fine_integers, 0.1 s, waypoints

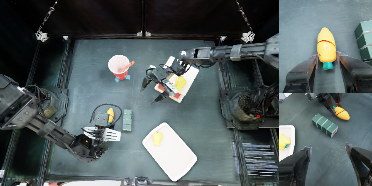R 19 -17 127, -51 63 -58, 78 63 0, 62. L -68 162 24, 72 -7 -70, -12 -99 -2, 32. Camera -206 7 778, 35 2 -94, 1 -100 -1
1867,-1730,12702,-9561,-20167,-4994,6173,-6815,16227,2439,28625,-1873,12153,3172

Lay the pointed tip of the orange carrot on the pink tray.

1791,-1785,12630,-9578,-20186,-5050,6072,-6774,16188,2519,28660,-1743,12123,59
